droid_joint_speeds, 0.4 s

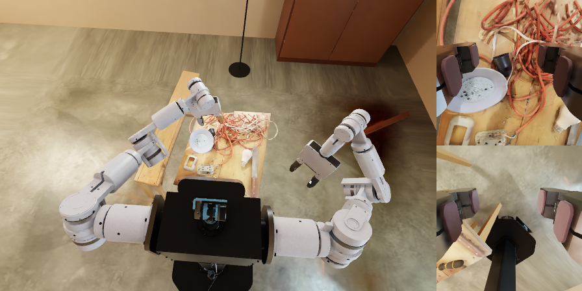R joints 158 -51 51 99 -105 125 90, 374 -440 122, 4 1 -100, -71 -70 -4, 101. L joints -153 -106 143 -59 -34 94 -62, 692 65 114, 26 -12 -96, 6 -99 14, 102. Camera -142 -23 1273, 50 3 -86, 8 -100 1

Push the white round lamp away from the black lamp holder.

[0.01, -0.02, -0.01, 0.00, 0.01, 0.01, 0.02, 0.00, -0.01, -0.01, 0.02, 0.05, 0.01, -0.05, -0.02, 0.01]
